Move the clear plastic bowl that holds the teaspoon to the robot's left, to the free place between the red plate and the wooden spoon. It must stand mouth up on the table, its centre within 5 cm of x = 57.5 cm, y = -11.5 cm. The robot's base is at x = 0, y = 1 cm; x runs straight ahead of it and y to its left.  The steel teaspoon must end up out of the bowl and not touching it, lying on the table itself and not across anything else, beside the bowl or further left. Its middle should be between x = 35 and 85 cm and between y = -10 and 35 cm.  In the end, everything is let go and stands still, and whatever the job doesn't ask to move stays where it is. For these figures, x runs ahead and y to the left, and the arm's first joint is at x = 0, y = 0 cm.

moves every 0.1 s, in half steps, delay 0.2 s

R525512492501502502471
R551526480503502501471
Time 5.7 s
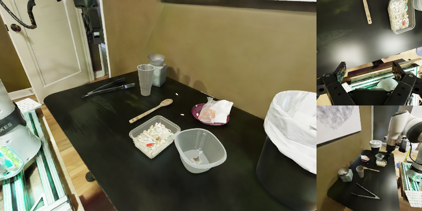C534 R446541400512598487549482415089e374440313

R565532478503504501474
R581538469503504501484
R585540469502502504494
R590542469504502503500
R569532477
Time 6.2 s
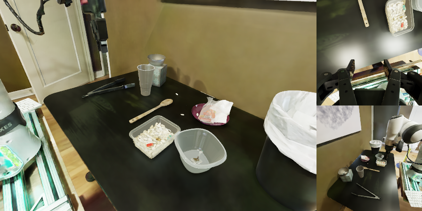C534 R454545397511599488546484413060e377438316

R568534476501500502500
R573534476503502501500
R583536473503502501500
R568528478
R571530477502502504500
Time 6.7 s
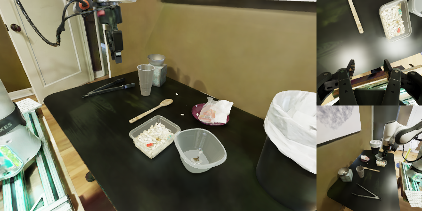C534 R467552392508599490543487411060e384436322

R577530478504502503500
R589534476504504503500
R574526482
R578528480502502504500
R583530482504502503500
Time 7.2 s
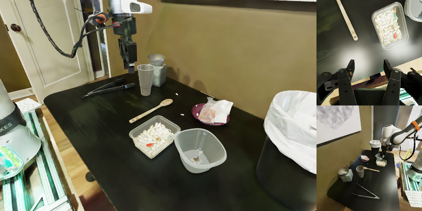C534 R477558387507599492540490409060e392435326

R592534477504502503500
R576528481
R578532480501502502500
R582534480503502501500
R591538475504502503500
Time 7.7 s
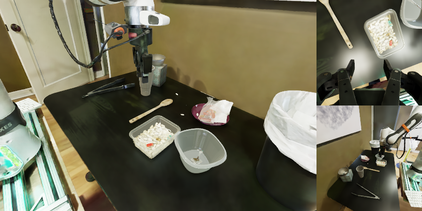C534 R490564382504600494536493407060e404435331

R575530479
R578534480504502503500
R580538481504502503500
R588542479505504502500
R573534485
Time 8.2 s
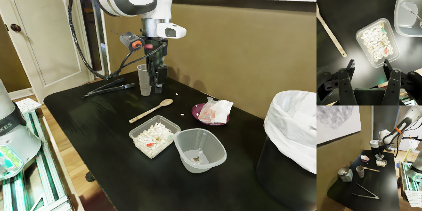C534 R502571378502600496533495406060e415436335

R575538484505502502500
R578542484505502502500
R586546483506502503500
R571538485
R573542485
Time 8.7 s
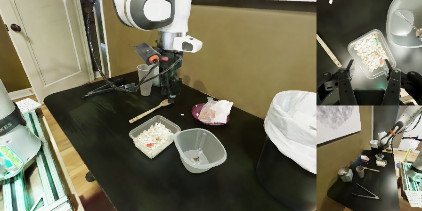C534 R514578373501600498530497405060e427440338

R577548483503500501500
R579550484
R570542486
R562542488
R552538491
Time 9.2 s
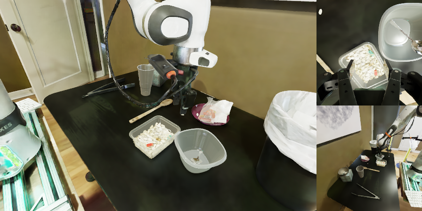C534 R525586369500600498529499404060e439445340

R546534494
R540530495
R536524495
R534518496
R531514495
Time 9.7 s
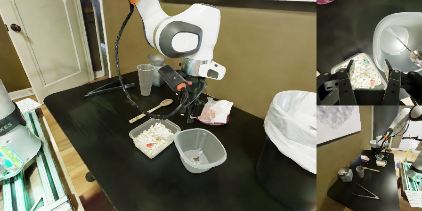C534 R532593367499600498529499404060e446451342

R529514496
R527514495
R527514495
R523508497
R520504499
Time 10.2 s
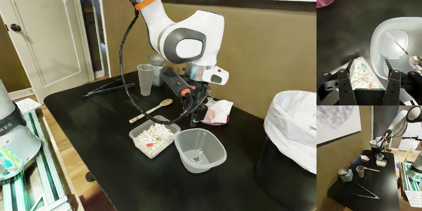C534 R535596366499600498529499404060e450453342

R516500501
R513498500
R513498500
R511498499
R508500498
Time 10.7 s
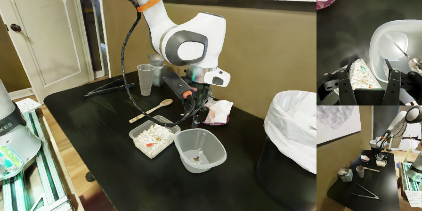C534 R536597366499600499529499404060e451454342

R504502498
hold
hold
hold
hold
